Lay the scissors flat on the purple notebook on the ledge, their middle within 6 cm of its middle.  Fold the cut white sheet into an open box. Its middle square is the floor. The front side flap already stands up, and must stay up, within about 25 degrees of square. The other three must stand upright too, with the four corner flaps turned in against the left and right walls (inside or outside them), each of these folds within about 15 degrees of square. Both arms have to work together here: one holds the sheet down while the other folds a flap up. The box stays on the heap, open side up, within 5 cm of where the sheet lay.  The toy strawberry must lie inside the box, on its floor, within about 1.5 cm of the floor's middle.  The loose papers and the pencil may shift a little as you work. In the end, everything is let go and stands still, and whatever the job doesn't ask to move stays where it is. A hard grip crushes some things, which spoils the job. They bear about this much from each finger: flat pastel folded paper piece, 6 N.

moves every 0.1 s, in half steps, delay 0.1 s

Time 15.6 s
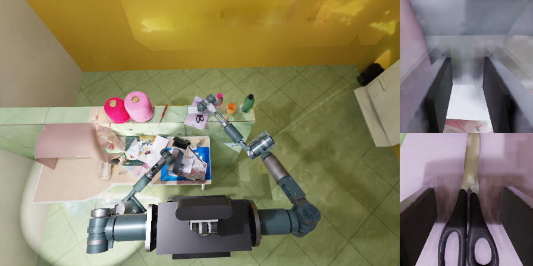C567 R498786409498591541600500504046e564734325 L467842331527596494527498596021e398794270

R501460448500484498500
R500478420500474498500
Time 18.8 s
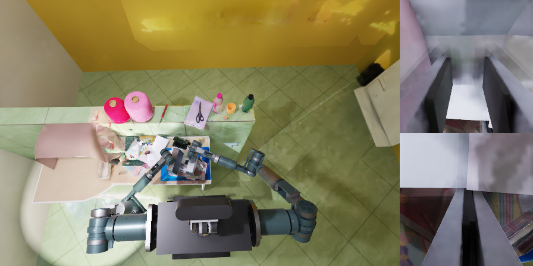C567 R488842332504600500526499597000e568764309 L467842331527596494527498596021e398794270

R492486499503500514500
R494482501506500522500
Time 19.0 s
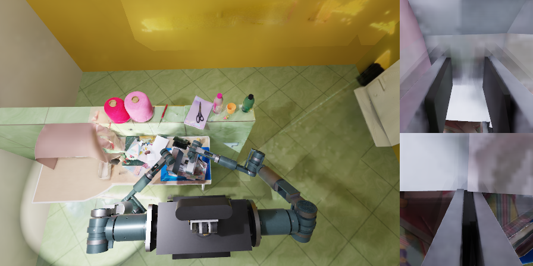C567 R487841332502600501526499597000e568764309 L467842331527596494526498596021e398794270

R490476501509500529500
R486478499509500533500
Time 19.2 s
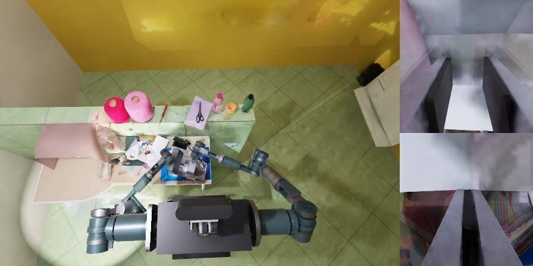C567 R486839332494600503526499597000e574766310 L467842332527596494526498596021e398794270

R480480500509498535500
R480490504509498535500
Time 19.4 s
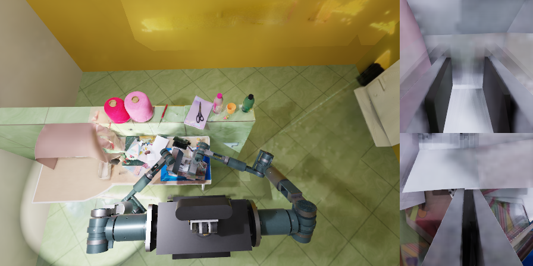C567 R483836332477597508525498597000e583770309 L467842332527596494526498596021e398794270

R476500504508500537500
R478506502507500531500
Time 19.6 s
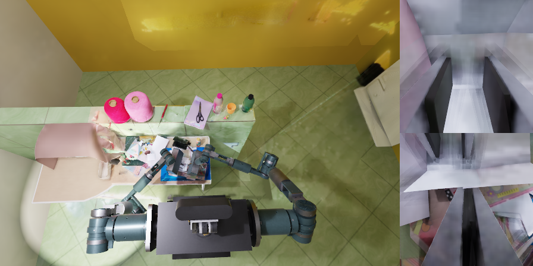C567 R479835332463592511525499597000e590773307 L467842332527596494526498596021e398794270

R482508504506500525500
R510504499503496512500
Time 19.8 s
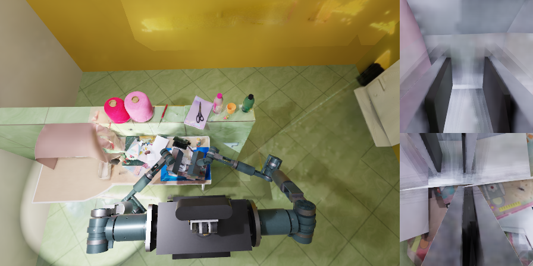C567 R477835333453587513525499597000e595776304 L467842332527596494526498596021e398794270

R538500496500492502500e537508490
R551498485500494500500e549510485
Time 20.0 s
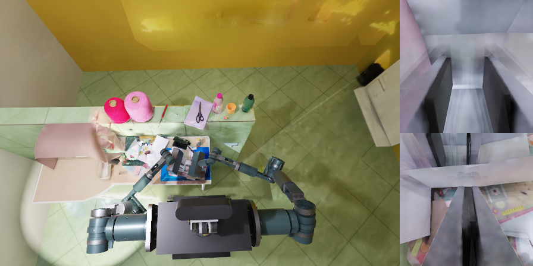C567 R478835332449585513523499597000e599777302 L467842332527596494526498596021e398794270

R555500469500496500500
R539504450
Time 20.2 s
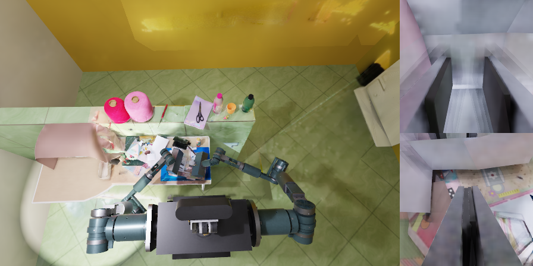C567 R484834330449585512521499598000e604778301 L467842332527596494526498596021e398794270

R522508438
R501508426
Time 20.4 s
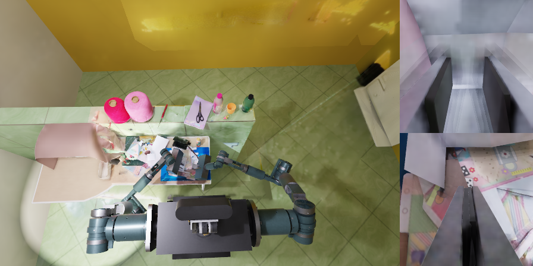C567 R487835325449585512520499598000e608779299 L467842332527596494526498596021e398794270

R487508423
R471508449
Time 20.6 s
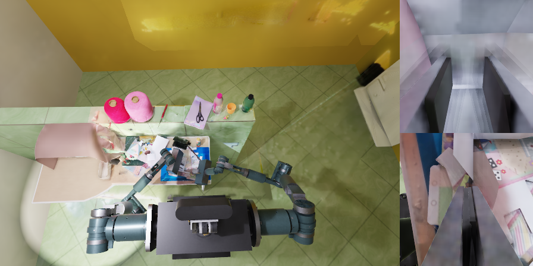C567 R488836319449585512521499598000e609781297 L467842332527596494526498596021e398794270

R457508474
R462506502e459510490
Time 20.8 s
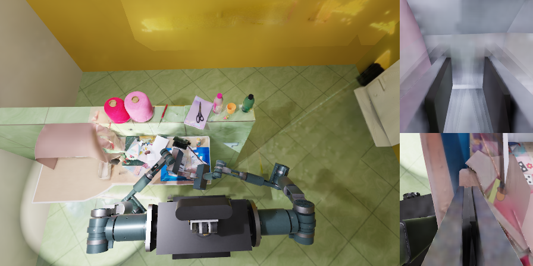C567 R484837312449585511520499598000e606783294 L467842332527596494526498596021e398794270

R469502515e467506495
R487500529
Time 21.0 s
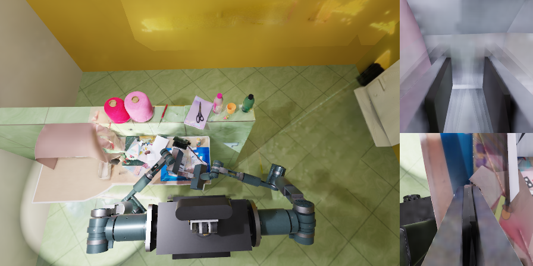C567 R480837312449585511520499598000e602784293 L467842332527596494526498596021e398794270

R501498536
R508494537
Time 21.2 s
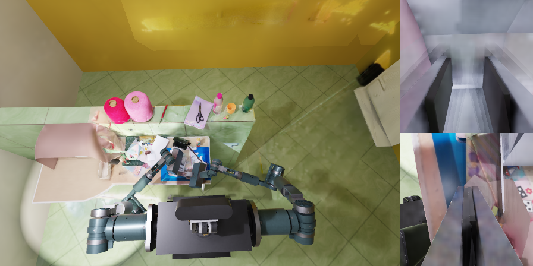C567 R479837315449585511520500598000e601783294 L467842332527596494526498596021e398794270

R505490536
R503490536
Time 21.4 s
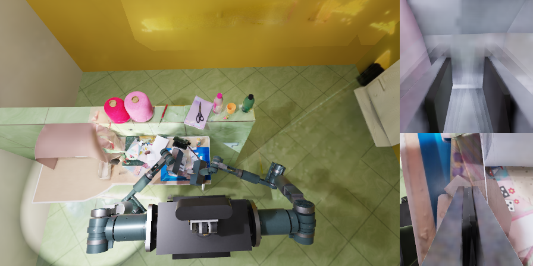C567 R480836319449585511520500598000e601782296 L467842332527596494526498596021e398794270

R503490536
R504494538
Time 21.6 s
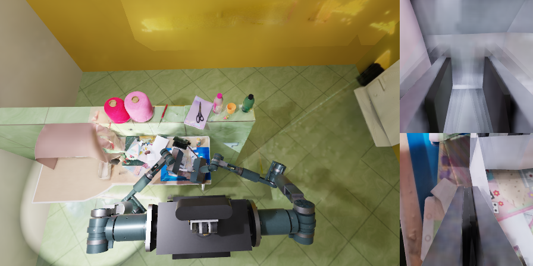C567 R480835323449585511520500598000e601781297 L467842332527596494526498596021e398794270

R502500538
R497502534
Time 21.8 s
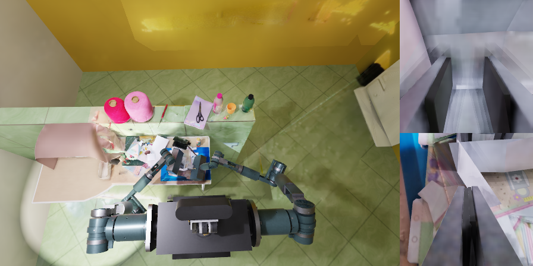C567 R480835325449585510520500598000e601780298 L467842332527596494526498596021e398794270

R491502531
R484502522
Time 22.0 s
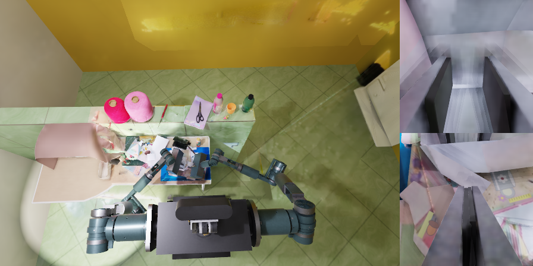C567 R480836330449585511520499598000e600780299 L467842332527596494526498596021e398794270

R479502514
R481502508
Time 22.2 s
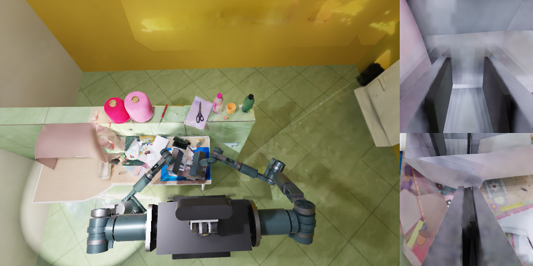C567 R478836332449585511520499598000e598779300 L467842332527596494526498596021e398794270

R482502506
R504496500e499506492
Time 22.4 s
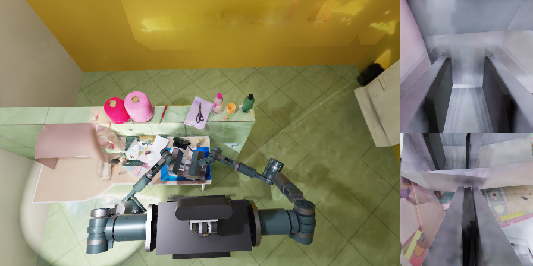C567 R476836333449585511520500598000e596779300 L467842332527596494526498596021e398794270

R524490494e521508490
R518494496
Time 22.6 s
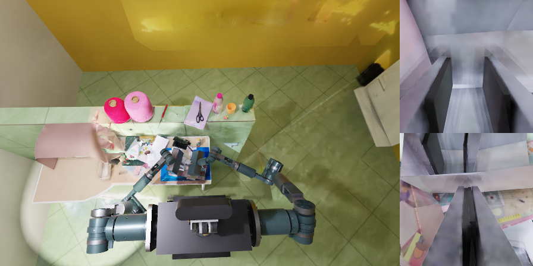C567 R477835333449585511520499598000e596779300 L467842332527596494526498596021e398794270

R506498499
hold
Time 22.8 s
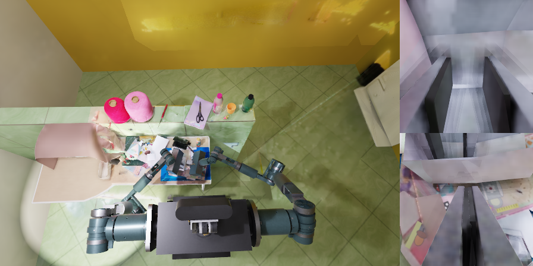C567 R479835333449585511520499598000e598780300 L467842332527596494526498596021e398794270

hold
R518474502502500498540
R537448507504502496540
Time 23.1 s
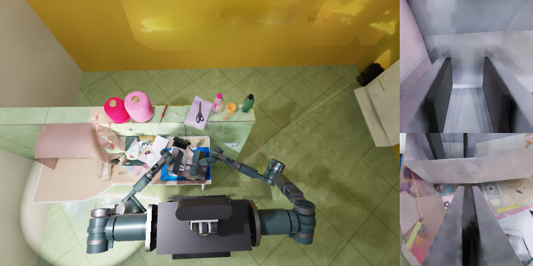C567 R479834333449585511520499598009e598779300 L467842332527596494526498596021e398794270

R551424511506502495540 L500496502
R561408512505500493518 L498494502
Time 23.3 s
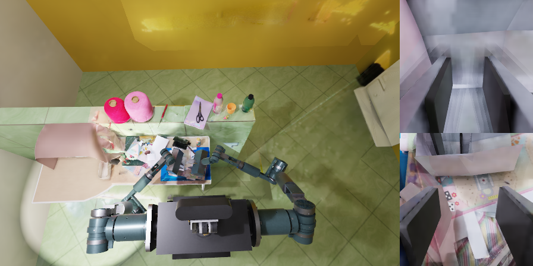C567 R484827333451586513521497598047e601778302 L467842332527596494526498596021e398794270

R569406524505500493505 L496484504
R567408532506498495500e539470528 L495472507
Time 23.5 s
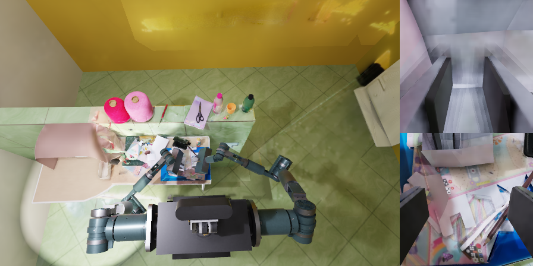C567 R489820334453587513520496598058e605775305 L467842331527596494527499596021e398794270

R573412549505494493500e541464530 L489458509
R574418561504490496500 L485448509
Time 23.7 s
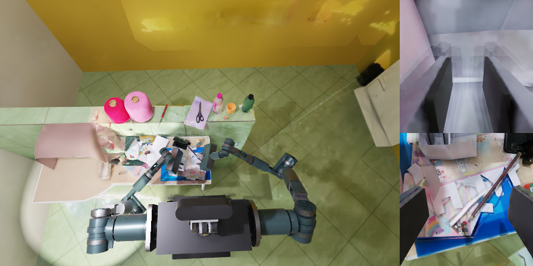C567 R498808338455588514518494598058e610771309 L466838332527596493527499596021e397793271

R579420573504490496500 L483440510
R580422577503488494500 L481438508
